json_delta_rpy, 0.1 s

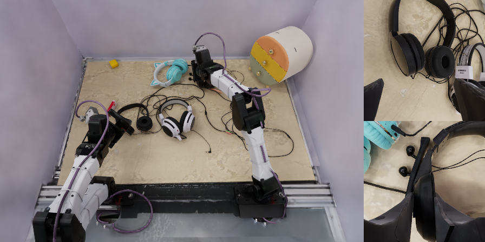R 586 -75 64, 72 15 -68, 21 -98 1, 24. L 261 266 111, 77 -1 -64, 48 -65 58, 90. Camera -161 15 954, 48 0 -88, -1 -100 0

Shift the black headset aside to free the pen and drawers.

{"right": {"position": {"x": -1.3, "y": 0.4, "z": 11.0}, "grip": 0.00}}
